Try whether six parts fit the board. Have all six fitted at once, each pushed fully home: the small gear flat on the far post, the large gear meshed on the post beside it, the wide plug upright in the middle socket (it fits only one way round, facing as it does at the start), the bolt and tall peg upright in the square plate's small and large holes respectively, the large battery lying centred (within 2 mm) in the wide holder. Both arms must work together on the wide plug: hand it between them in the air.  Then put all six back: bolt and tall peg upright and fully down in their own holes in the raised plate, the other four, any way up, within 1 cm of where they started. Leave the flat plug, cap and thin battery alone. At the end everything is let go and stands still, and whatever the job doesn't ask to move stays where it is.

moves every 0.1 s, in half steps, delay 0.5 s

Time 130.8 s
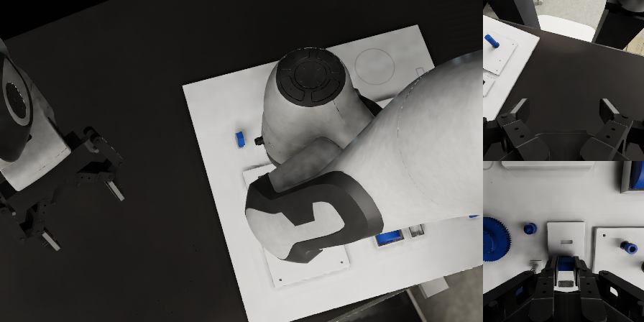C572 R518746323500600501527501404019e560593268 L456710296531588463423500436085e461591219

R584472550497498496490
R569490536
R568500535
R566502538496496498490
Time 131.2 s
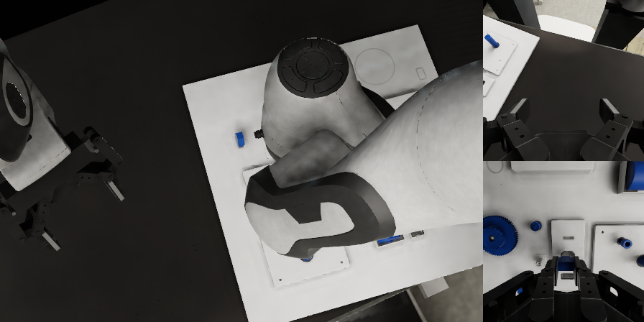C572 R518740325499600501527502404019e563591265 L456710296531588463423500436085e461591219

R572502548496496498490
R561502542
R562502550
R563504552497496496490
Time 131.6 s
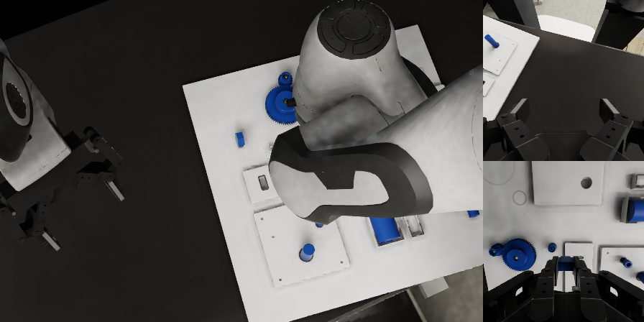C572 R528736333499600502528502404019e568589263 L456710296531588463423500436085e461591219

R568506560496496495490
R556510551496498495490
R562512554495498497490
R564514558495498497490
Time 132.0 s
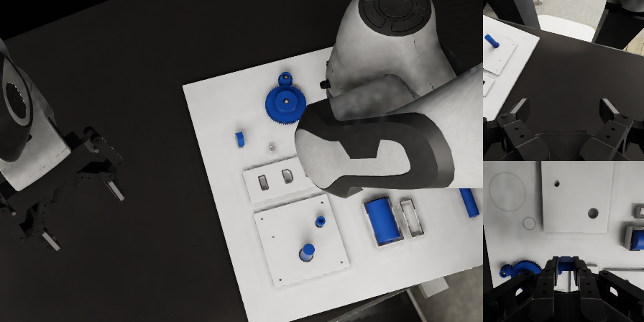C572 R537735338499600502529503404019e570589265 L456710296531588463423500436085e461591219

R570516563495496497490
R559516555493498496490
R561516556493498496490
R563516560495498497490
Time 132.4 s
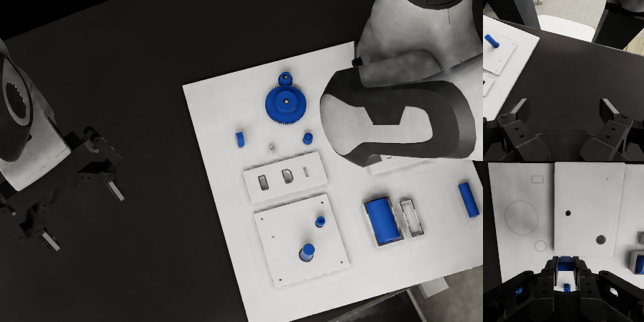C572 R547734346499600503530503405019e572590267 L456710296531588463423500436085e461591219

R568516564495496497490
R557516554495498497490
R549530545493498496490
R535542535493498496490
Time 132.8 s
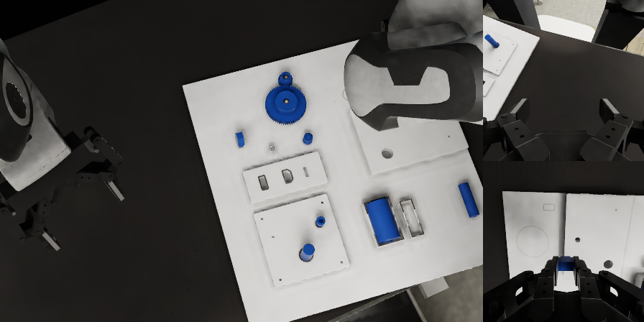C572 R557734353499600503532503405019e573591271 L456710296531588463423500436085e461591219

R528550529495498497490
R519544524495500497490
R514544521
R507540520
